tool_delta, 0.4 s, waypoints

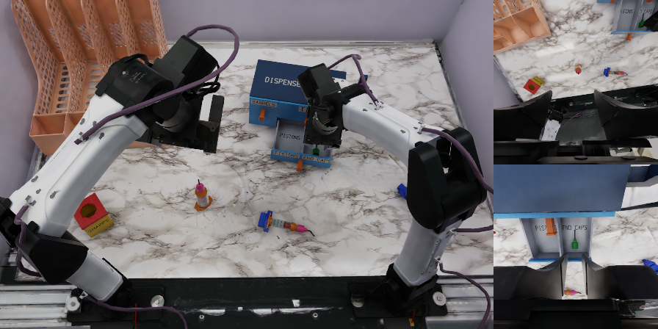R 181 838 543, 8 90 43, 98 0 -18, 32. L -114 648 420, 6 89 44, 99 1 -16, 91. Camera 917, 1 87 50, 100 -1 0

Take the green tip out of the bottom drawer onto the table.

R488499543501501500499 L500500500500500500500
